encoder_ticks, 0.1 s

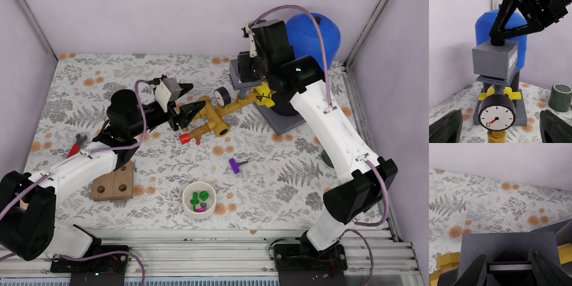R joints 29 96 107 -50 12 8, 426 -117 345, 77 18 -61, 24 -97 1, 30. L joints -29 81 48 34 30 -1, 342 22 307, 52 -85 1, -85 -52 1, 59. Camera -161 4 956, 49 -4 -87, -1 -100 4
2375,3140,3266,1484,2179,2141,30,1722,2974,2593,2439,2392,2041,59

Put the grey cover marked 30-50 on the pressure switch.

2376,3132,3238,1499,2183,2142,0,1722,2974,2593,2439,2392,2041,60
